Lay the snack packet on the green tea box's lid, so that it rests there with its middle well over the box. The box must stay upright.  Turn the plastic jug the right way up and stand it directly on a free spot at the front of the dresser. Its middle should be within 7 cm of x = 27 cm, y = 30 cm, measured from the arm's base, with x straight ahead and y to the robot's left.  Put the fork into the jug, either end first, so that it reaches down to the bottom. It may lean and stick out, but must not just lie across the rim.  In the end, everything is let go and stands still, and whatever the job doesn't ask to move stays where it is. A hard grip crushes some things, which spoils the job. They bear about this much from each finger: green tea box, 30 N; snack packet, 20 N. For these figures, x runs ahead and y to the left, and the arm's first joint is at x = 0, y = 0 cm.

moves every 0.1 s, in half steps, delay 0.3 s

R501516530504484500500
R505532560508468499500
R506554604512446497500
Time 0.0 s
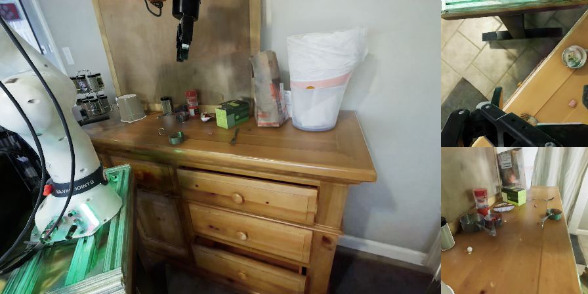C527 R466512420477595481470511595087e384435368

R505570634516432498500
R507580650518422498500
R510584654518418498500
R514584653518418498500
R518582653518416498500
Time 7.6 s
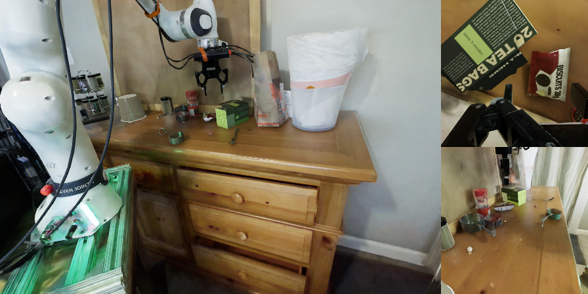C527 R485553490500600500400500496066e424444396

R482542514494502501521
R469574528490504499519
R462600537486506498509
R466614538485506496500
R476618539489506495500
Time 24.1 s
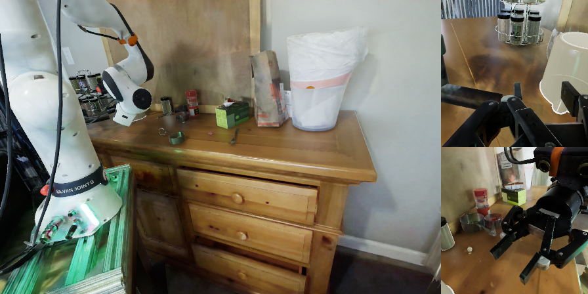C527 R370558496437524573574493567048e402438391

R502498498
R502498498
R502496498
R502496498
R509478507506486485482
R514458516513474470482
R522432530520454449485
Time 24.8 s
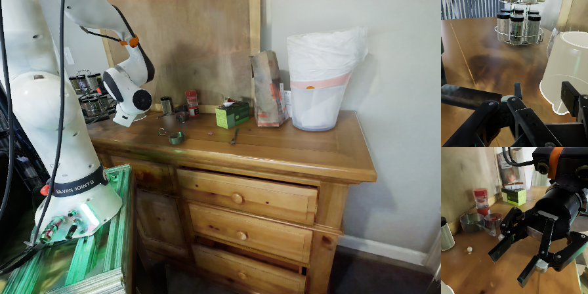C527 R370558496436524573574493567048e402438391

R529410539526442433495
R532400547529436422500
R530400549529436420500
R517420556527434420500
R507442564527434420500
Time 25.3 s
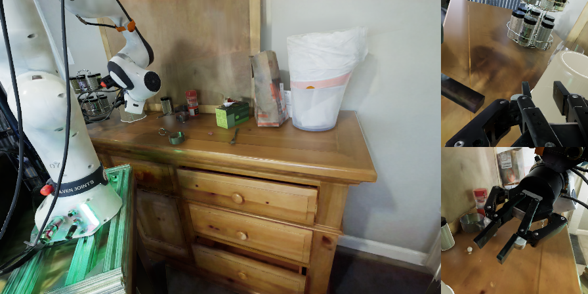C527 R373548502428535560548463580031e399437388

R491470578527434420500
R480490589527434422500
R471504598527432424500
R470512604528432426500
R472514610526432429500
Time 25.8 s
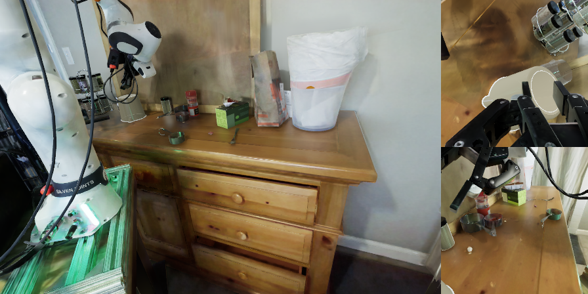C527 R375535515435565540484437576031e397437388

R475514614526432429500
R475514614526432429500
R477514615526434427500
R481520611526436427500
R484522609526438427500
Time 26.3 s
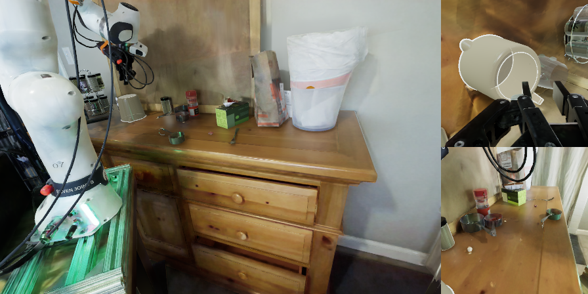C527 R370534533460586532425449542031e402441400

R491538594521448437500
R497552579516456446500
R505570560511468458500
R511582545508476467500
R514574533503484475500
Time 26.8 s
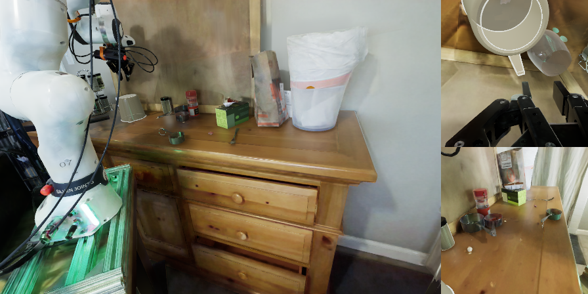C527 R364536550485591538401484501031e403448414

R515562522502490480500
R514540516500494486500
R514524513501498488500
R513516509499500490500
R513514507499500490500
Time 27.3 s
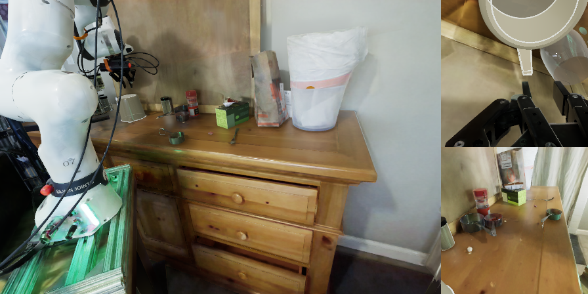C527 R364546555492591541401495490031e402453421

R513516505499500490500
R514518502499500490500
R510516503497500492500
R506512501
R504506500
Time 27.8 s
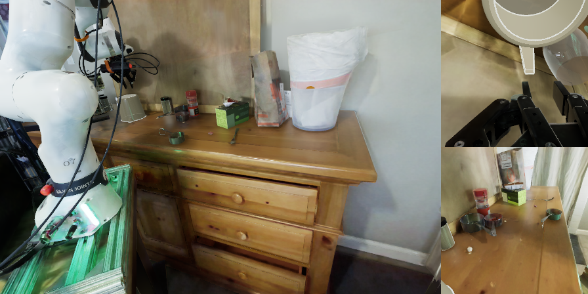C527 R365546556494591541401498489031e402454422

R504502500
hold
hold
hold
hold
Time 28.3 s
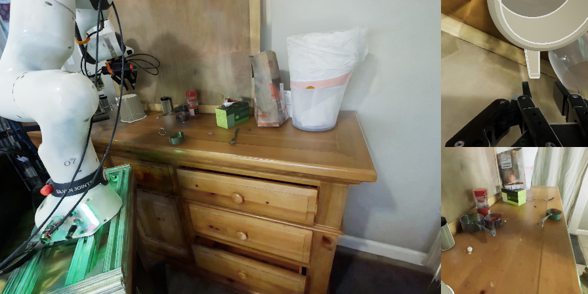C527 R366548556495591541401500489031e401455423

hold
R498514502
R499530506500502500500
R500550514
R499566522500504502500
R495568529
R494566533
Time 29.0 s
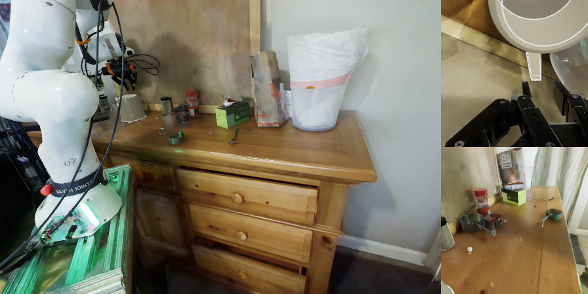C527 R366551556497592539401501490031e401456424

R494554533504502504500
R494542531506502503500
R495526525506500501500
R494514521
R496504517
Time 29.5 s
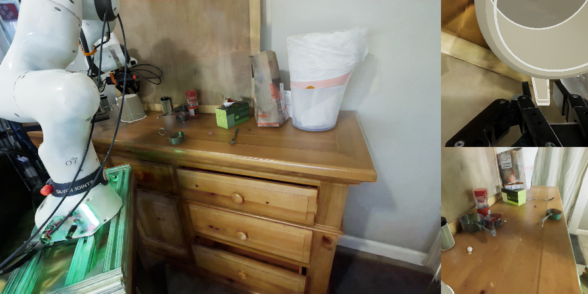C527 R366563559497592538400501492031e401462429

R495498513
R497496510
R497496508
R499498506504500504470
R498500504502500502470
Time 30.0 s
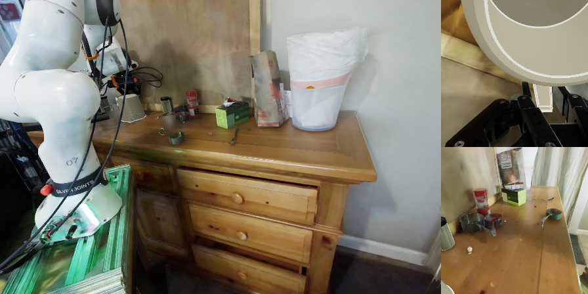C527 R366565561498592539400501492031e400464431

R498502502500500502472
R500502500500500500483
R500502500500500500483
R500502500500500500483
R502492496
